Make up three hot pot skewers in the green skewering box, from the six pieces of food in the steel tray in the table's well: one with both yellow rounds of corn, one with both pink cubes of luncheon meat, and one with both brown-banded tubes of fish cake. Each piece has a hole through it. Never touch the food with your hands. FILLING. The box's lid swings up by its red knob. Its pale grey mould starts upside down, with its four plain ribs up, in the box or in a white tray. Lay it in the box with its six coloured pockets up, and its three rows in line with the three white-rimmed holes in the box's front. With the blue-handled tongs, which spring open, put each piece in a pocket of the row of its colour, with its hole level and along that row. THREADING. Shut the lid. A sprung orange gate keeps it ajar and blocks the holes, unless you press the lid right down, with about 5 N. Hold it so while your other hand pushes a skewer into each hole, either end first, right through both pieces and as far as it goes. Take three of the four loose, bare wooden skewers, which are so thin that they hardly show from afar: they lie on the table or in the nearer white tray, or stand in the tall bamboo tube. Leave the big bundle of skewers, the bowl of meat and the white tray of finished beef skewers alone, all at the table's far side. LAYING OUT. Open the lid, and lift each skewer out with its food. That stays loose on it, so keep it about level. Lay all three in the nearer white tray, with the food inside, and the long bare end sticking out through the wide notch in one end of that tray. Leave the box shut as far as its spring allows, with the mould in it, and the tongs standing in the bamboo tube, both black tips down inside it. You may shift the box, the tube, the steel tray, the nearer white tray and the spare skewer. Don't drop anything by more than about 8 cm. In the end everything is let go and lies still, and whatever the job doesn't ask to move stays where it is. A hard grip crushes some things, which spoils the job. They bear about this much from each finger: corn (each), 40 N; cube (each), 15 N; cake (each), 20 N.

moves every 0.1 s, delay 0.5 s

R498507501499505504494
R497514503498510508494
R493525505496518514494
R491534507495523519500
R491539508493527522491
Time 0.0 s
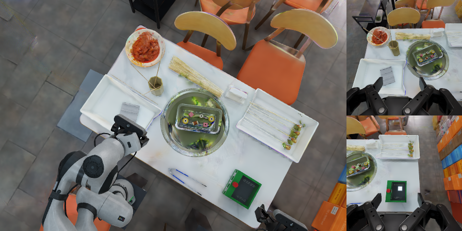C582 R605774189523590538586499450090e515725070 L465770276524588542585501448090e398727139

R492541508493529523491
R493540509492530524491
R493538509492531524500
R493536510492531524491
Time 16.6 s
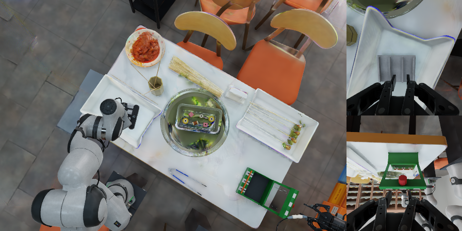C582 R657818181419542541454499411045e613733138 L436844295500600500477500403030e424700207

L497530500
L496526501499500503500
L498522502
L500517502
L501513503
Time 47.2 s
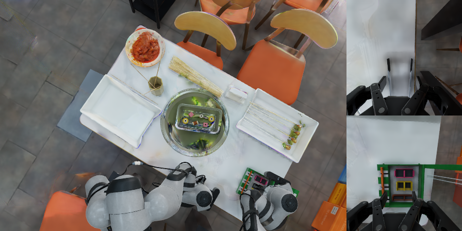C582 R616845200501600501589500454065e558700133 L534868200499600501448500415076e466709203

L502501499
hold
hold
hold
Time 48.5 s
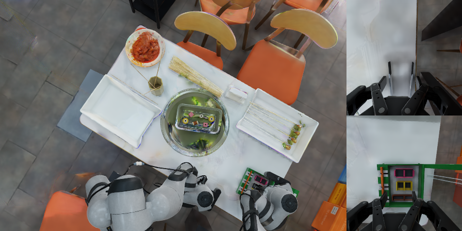C582 R616845200501600501589500454065e558700133 L536868200500600500448500415068e467709203

hold
hold
hold
hold
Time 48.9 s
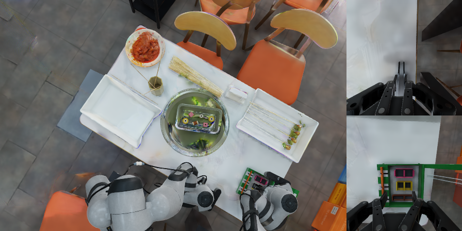C582 R616845200501600501589500454065e558700133 L536868200500600500448500415017e467709203

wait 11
L498490500
L498481500
L498465500
L498450501
L498445502
L496446503
L495461502
L494476500
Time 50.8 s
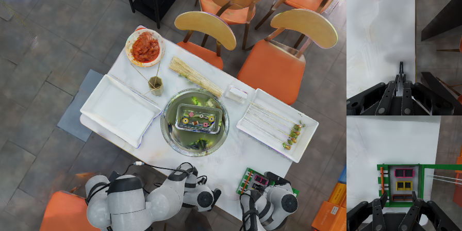C582 R616845200501600501589500454065e558700133 L537866199500600500446500416014e465708202

L495488499
L496494498
L498495498498498501500
L500494497
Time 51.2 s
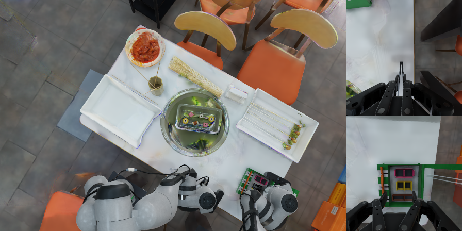C582 R616845200501600501589500454065e558700133 L537855200501600500446501416014e457704198

L500494498
L501494499
L502494500
L502496500
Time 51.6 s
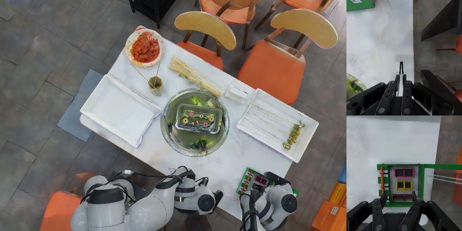C582 R616845200501600501589500454065e558700133 L536852200501600501446502416014e453702196

L502498500
hold
hold
hold
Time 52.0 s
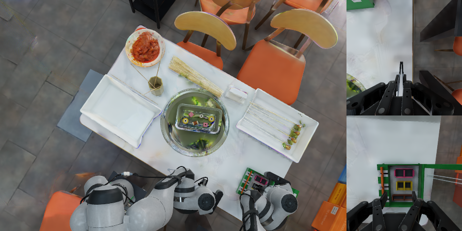C582 R616845200501600501589500454065e558700133 L535851200500600500447500415014e452702195

hold
hold
hold
hold
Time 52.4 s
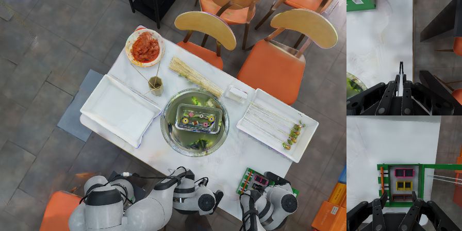C582 R616845200501600501589500454065e558700133 L536850200500600500447500415014e451702195

hold
hold
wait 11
R497493505 L500497510499495502500
R495486510501499500500 L501495519498489503500
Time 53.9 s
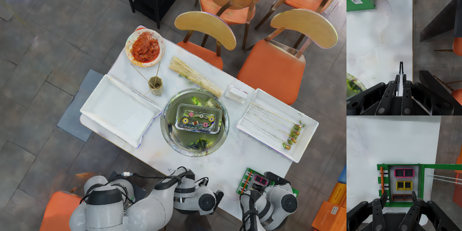C582 R616845200501600501589500454065e558700133 L536850200500600500447500415014e452702195

R489472521502498499487 L501491535496480505500
R485460530502496499487 L503488548494473507500
R478449540503495498488 L503487556493468508500
R474443547504495499500 L505487559492465509500
R468444551504495499500 L506488558492463509500
R465448553505494499500 L506489556492463510500
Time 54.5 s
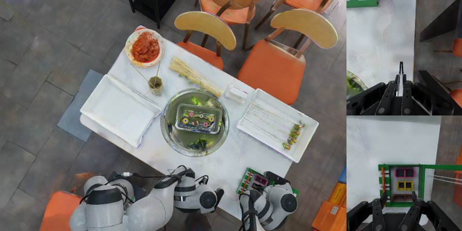C582 R615842202502600501589499455065e556700131 L536849204498600498454497411014e452702197

R461454554505494500500 L507489555492462510500
R459459556505493500500 L507489555492462511500
R456463556505493501500 L508489556492462511500
R454465557504493501500 L508489557492463511500
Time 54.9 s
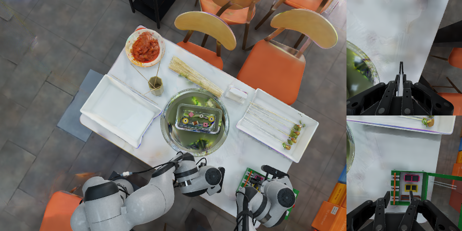C582 R611829211505600503591497460052e550699127 L536845219493599489480488403014e452703201

R451467556504493501500 L508489557492463511500
R450467555504492501500 L508489558492463511500
R448469554504492500500 L509489558492462511500
R448470553504492500500 L509489559491462511500
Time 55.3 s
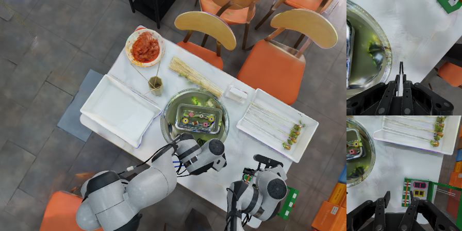C582 R598813228509599509594494467052e544699124 L536840239489596476523479405014e456706210

R446472552504491499500 L509488559491462512500
R446474552504491499500 L508488560491463512500
R444477551503490499500 L509489560492463512500
R442479550503490499500 L509489560492464512500
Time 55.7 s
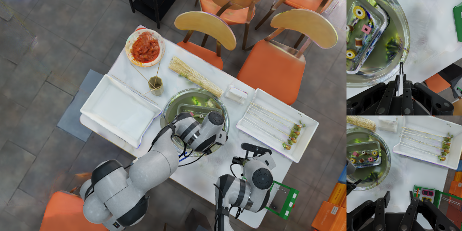C582 R586804240511598514596493473052e542699124 L537836254491593465553475419014e460709218

R439484549503489499500 L508490555492466512500
R437488549504489499500 L508491551493469511500
R439504545503489500500 L507493543494474510500
R442517542503490500500 L507494537495477509500
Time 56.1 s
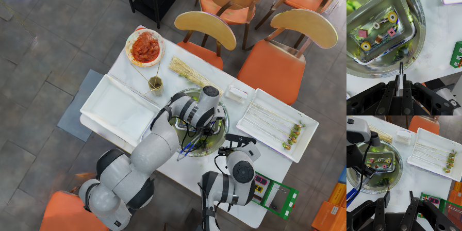C582 R570793253514597521598490481052e541699124 L538831272498589454580474446014e463716228

R456531539503492501500 L506496529496481508500
R469540536502494502500 L505496524496484507500
R483541532501496504500 L503498516497489506500
R492538528500497505500 L502499509498492505500
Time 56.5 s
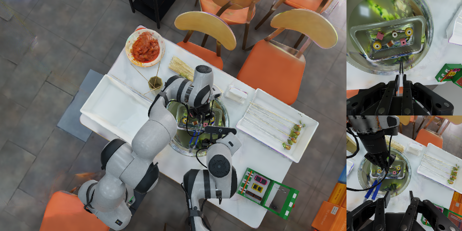C582 R552786263516595528599486490052e541700128 L540827288507585448595478477014e466723238

R496532525500498505500 L502500505499495505500
R498526522500499504500 L501500502500496504500
R498517519500499503500 L501500501500496504500
R497510516500499503500 L500500501500496504500
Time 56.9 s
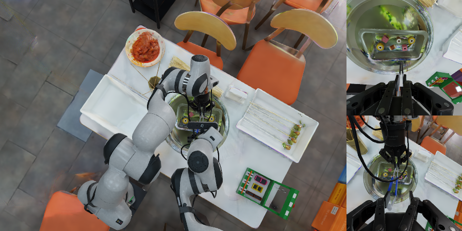C582 R540792270518593532598482497052e543700134 L541826297512583445598482494014e466728243

R496505515500499504500 L500501500500497503500
R496503514501500504500
R496504514501500504500
R496505513500499504500
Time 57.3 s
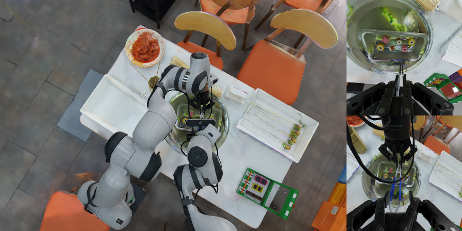C582 R539801274517593532599483499052e546702141 L541826298513583445598483497014e467730245

R497505511500499503500
R498505509
R499503506
R500501502
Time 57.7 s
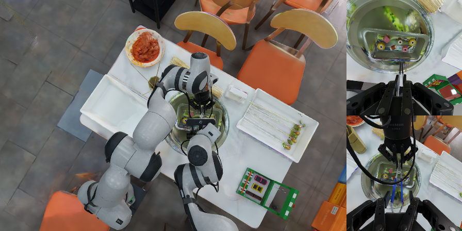C582 R539802275517593532599483499052e547702142 L541826298512583445599485500014e467730245

hold
R500498498
R500498497
R500498497
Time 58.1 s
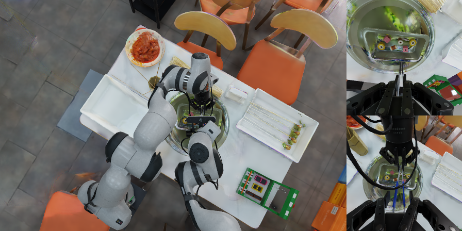C582 R539803277514594532599486499052e549703145 L541826298512583445599486500014e467730244

R501498497
R502498497
R502498497
R502498497
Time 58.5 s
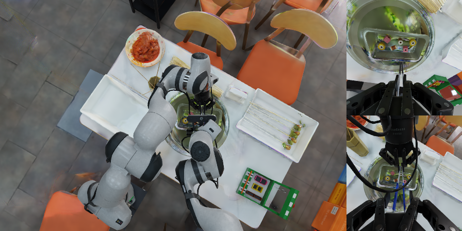C582 R538804278513594532599487498052e549703146 L541826298512583445599486500014e467730244

R502498497
R501499497
R501500497
R501501497
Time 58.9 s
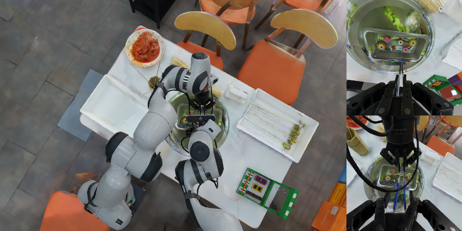C582 R538804278513594532599487499052e549703146 L541826298512583445599486500014e467730244

R501501497
R501501498
hold
hold
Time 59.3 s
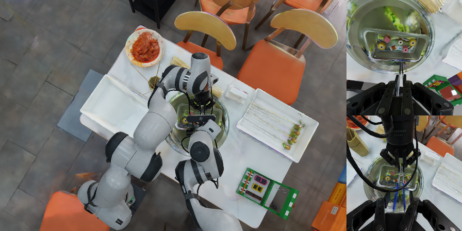C582 R538803278513594533599486500052e549703146 L541826298512583445599486500014e467730244

hold
hold
R500506502499501500500
R501512504498501500500
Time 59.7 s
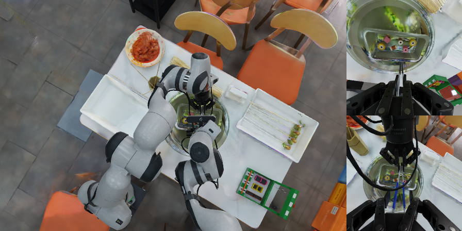C582 R539803278514594532599486500052e549703145 L541826298512583445599486500014e467730244

R501519506497501500500
R501524509497502501500
R500524511497502502500
R499523512498502502500
R498519514499502502500
R497516515500503502500
R495514515500503503500
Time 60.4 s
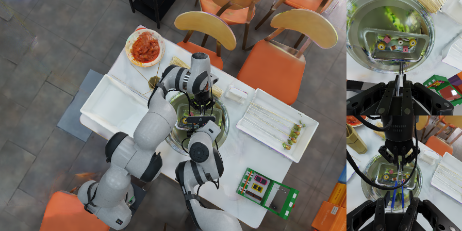C582 R540805277515594531599484501052e549703146 L541826298512583445599486500014e467730244

R495513515501502503500
R494514515501502503500
R495514515501502502500
R494513514501502502500
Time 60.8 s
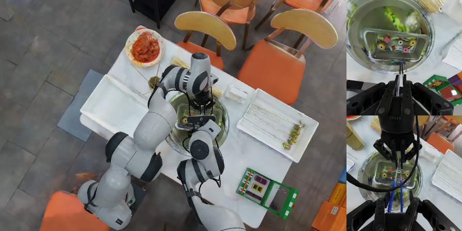C582 R541810277516594529599483501052e551704149 L541826298512583445599486500014e467730244

R493510514501502503500
R492508513501502503500
R493507513501502503500
R493506512501502502500
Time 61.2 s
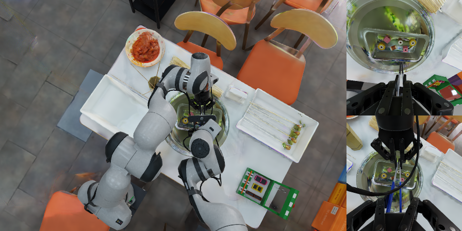C582 R542812278516595529599483501052e552705151 L541826298512583445599486500014e467730244

R493506512501502502500
R493506511
R495506508
R498503505
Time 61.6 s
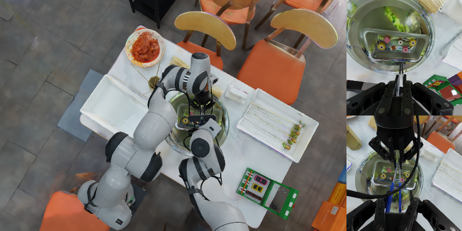C582 R542814278516595529599484501052e553705152 L541826298512583445599486500014e467730244

hold
R501498499
R501497498
R500497497
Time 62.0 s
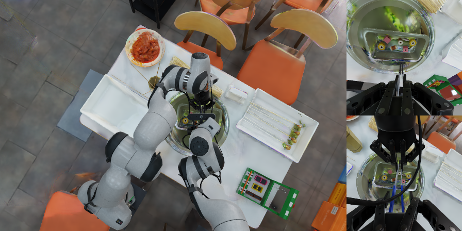C582 R540815280515595529599485499052e553706154 L541826298512583445599486500014e467730244

R500498497
R501498497
R501498497
R501498497
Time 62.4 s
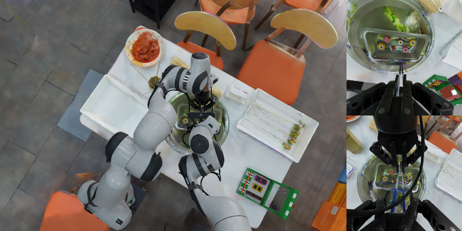C582 R540816282514595529599486499052e554707156 L541826298512583445599486500014e467730244

R501498497
R501498497
R501499496
R501500496
R501501496
R501501497
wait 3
